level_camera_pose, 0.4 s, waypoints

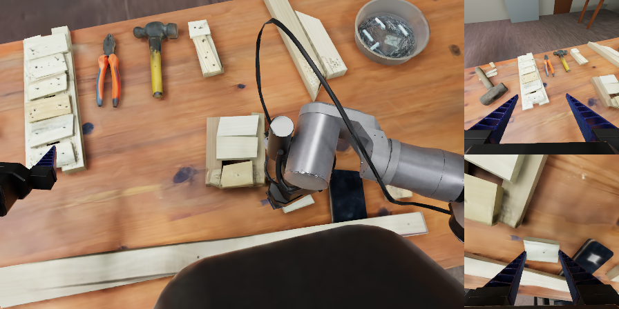R 133 851 199, -1 100 0, 88 0 47, 66. L -360 659 241, 7 55 83, 100 -2 -6, 103. Camera 873, 0 94 33, 100 0 0
R533713300499600500588500547066 L410665310507555583600498494103

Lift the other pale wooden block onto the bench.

R534714300500600500588500547025
